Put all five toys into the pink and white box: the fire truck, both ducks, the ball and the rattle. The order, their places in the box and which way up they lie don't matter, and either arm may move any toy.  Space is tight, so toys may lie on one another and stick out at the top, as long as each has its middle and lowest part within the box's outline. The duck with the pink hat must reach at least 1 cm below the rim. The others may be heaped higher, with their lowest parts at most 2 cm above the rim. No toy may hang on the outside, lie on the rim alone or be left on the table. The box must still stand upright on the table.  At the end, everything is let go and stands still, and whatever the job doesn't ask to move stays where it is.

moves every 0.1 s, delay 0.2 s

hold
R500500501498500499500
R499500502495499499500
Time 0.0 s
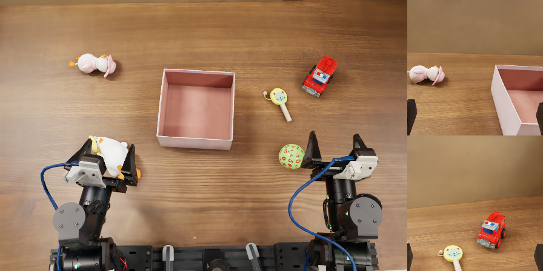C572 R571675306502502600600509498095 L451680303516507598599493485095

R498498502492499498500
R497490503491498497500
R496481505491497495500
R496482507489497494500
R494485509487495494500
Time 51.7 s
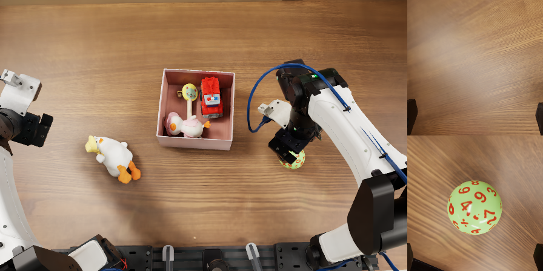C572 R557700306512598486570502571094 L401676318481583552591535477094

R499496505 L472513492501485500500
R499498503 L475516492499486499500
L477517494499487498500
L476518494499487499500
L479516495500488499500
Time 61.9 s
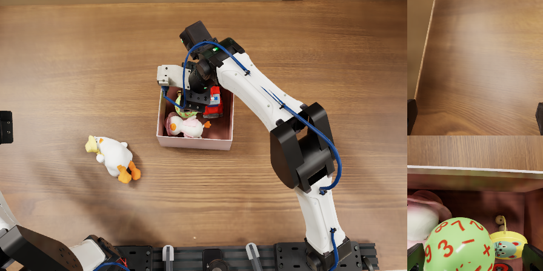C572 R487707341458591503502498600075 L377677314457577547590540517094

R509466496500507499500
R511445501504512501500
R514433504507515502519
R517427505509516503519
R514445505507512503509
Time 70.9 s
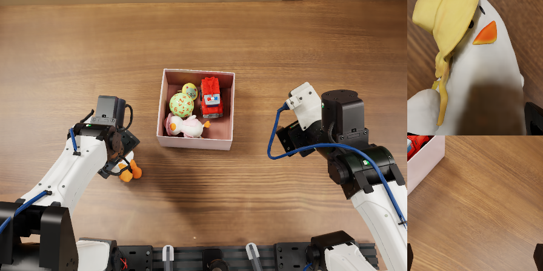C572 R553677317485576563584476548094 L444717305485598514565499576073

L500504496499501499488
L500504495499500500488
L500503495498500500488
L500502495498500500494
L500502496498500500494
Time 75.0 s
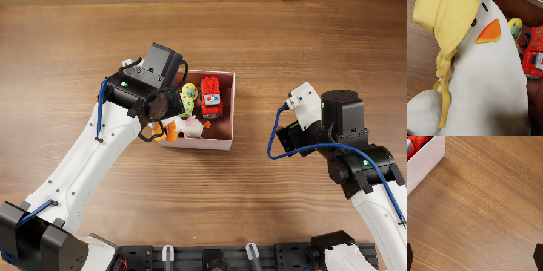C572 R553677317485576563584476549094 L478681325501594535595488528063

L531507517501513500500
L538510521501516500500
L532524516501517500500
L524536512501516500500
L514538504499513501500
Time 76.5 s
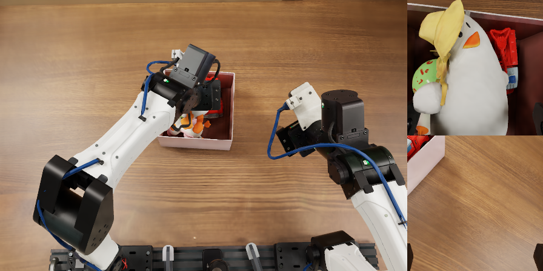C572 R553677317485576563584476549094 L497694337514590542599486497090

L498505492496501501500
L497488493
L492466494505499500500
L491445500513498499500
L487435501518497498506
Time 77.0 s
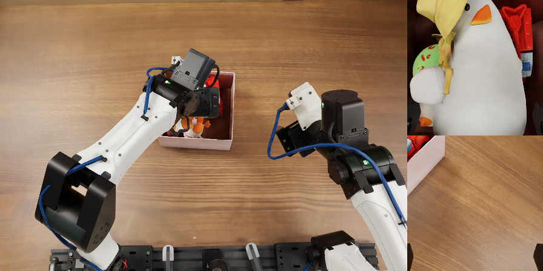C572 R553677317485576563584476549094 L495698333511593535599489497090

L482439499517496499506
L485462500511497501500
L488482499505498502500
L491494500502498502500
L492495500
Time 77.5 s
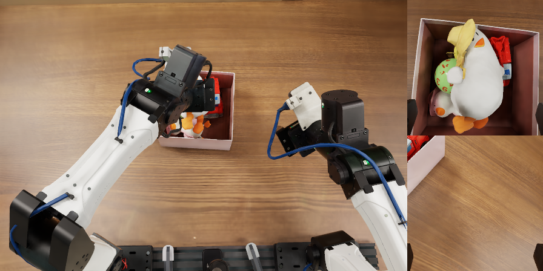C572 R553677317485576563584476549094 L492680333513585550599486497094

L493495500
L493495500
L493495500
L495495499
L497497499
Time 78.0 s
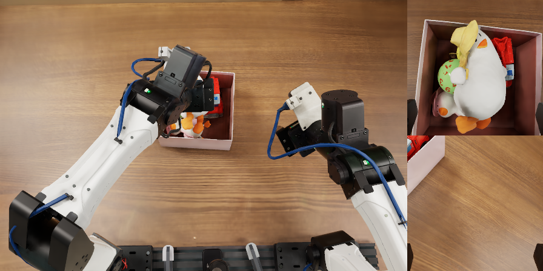C572 R553677317485576563584476549094 L492680333512585551599488498094

hold
hold
hold
hold
L498498496
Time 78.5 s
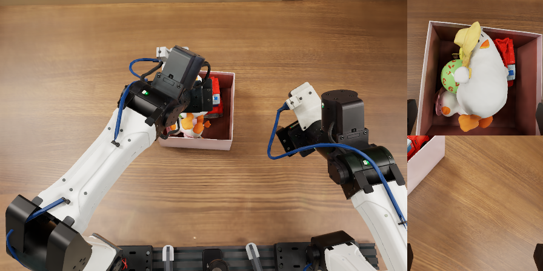C572 R553677317485576563584476549094 L491679333511585552599488498094

L493492484
L487483469
L480475456
L476474448
L476480445
L478487449
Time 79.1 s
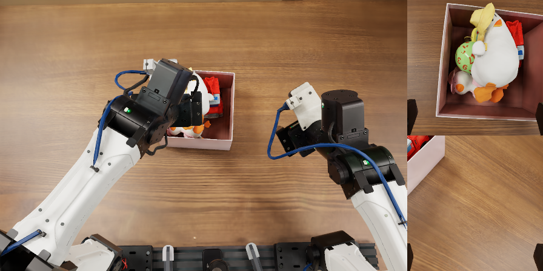C572 R553677317485576563584476549094 L484674321510586551599489498094

L482494459
L489499473
L497502488
L502504497
L503504500
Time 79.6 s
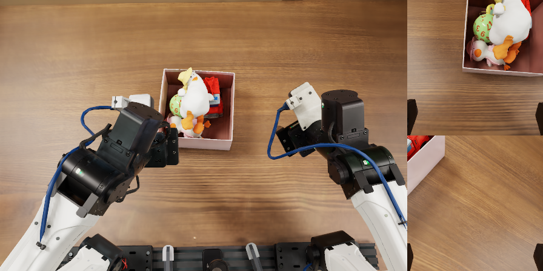C572 R553677317485576563584476549094 L474668302511584553599488497094

L504504500
L504504500
L504504500
L502504500
L501503500
L501501500
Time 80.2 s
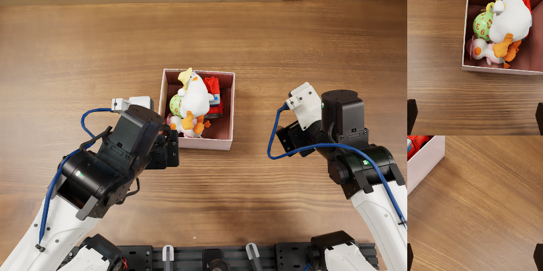C572 R553677317485576563584476549094 L475668301511584553599488498094

hold
hold
hold
hold
hold
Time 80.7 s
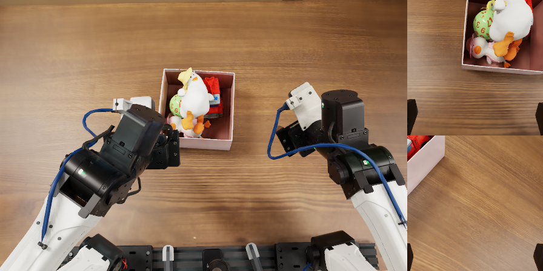C572 R553677317485576563584476549094 L475669301511585552599488498094

hold
hold
hold
hold
hold
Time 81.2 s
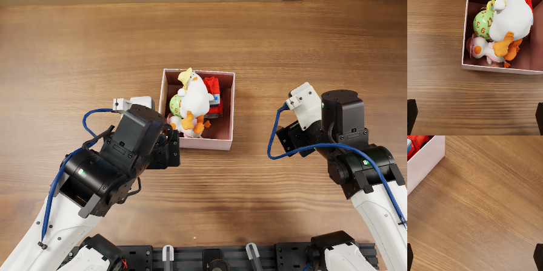C572 R553677317485576563584476549094 L475669301511585552599488498094

hold
hold
hold
hold
hold
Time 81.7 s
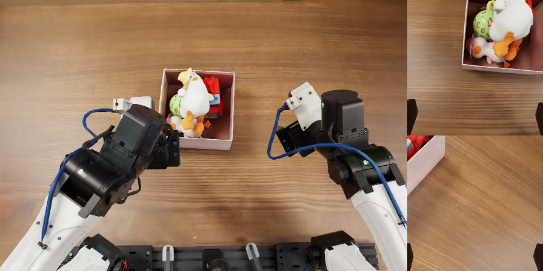C572 R553677317485576563584476549094 L475669301511585552599488498094

done
